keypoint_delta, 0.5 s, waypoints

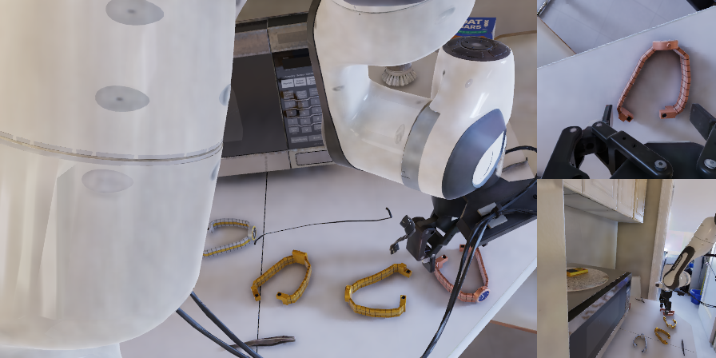R 168 675 548, -1 100 1, -91 0 -42, 88. Camera 691, -10 66 74, 99 15 0

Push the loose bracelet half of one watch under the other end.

R499502502503500497502501500
